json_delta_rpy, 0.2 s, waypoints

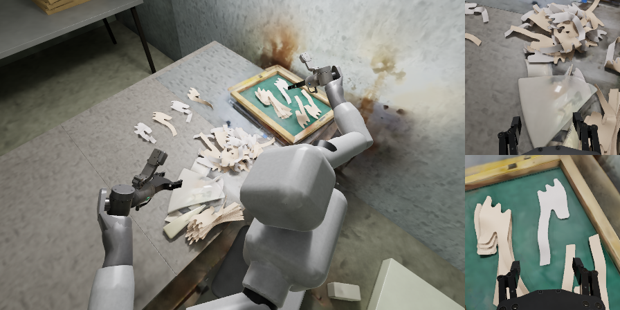R 240 -809 171, 52 -43 -74, -63 -78 1, 72. L 445 -3 247, 6 -71 -71, -100 -9 0, 72. Camera 48 234 1023, 27 -48 -84, -87 -49 0

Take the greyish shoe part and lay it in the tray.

{"right": {"position": {"x": -1.3, "y": -0.8, "z": 0.4}, "rotation": {"roll": 0.0, "pitch": 0.4, "yaw": 0.1}, "grip": 1.00}, "left": {"position": {"x": -0.5, "y": -0.2, "z": -0.3}, "rotation": {"roll": 0.0, "pitch": 0.0, "yaw": 0.1}, "grip": 1.00}}
